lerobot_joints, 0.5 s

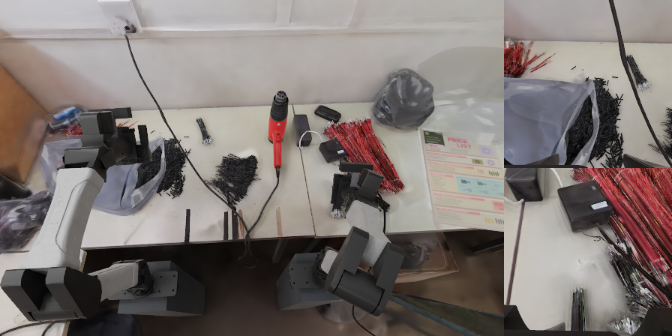R joints -30 69 24 -4 -16 -18, 251 -378 30, 69 -9 -72, -11 -99 1, 45. L joints 0 72 69 -42 0 -1, 331 270 215, 71 0 -70, 1 -100 2, 74. Camera -109 -43 877, 50 -3 -87, -6 -100 1
{"right_j1.pos": -30.1, "right_j2.pos": 68.7, "right_j3.pos": 24.3, "right_j4.pos": -3.9, "right_j5.pos": -15.7, "right_j6.pos": -18.0, "right_grip.pos": 60, "left_j1.pos": 0.0, "left_j2.pos": 72.2, "left_j3.pos": 69.3, "left_j4.pos": -41.6, "left_j5.pos": 0.2, "left_j6.pos": -1.1, "left_grip.pos": 100}

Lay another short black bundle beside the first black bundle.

{"right_j1.pos": -29.2, "right_j2.pos": 70.3, "right_j3.pos": 21.9, "right_j4.pos": -2.4, "right_j5.pos": -15.6, "right_j6.pos": -18.0, "right_grip.pos": 60, "left_j1.pos": 0.0, "left_j2.pos": 72.2, "left_j3.pos": 69.3, "left_j4.pos": -41.6, "left_j5.pos": 0.2, "left_j6.pos": -1.1, "left_grip.pos": 100}
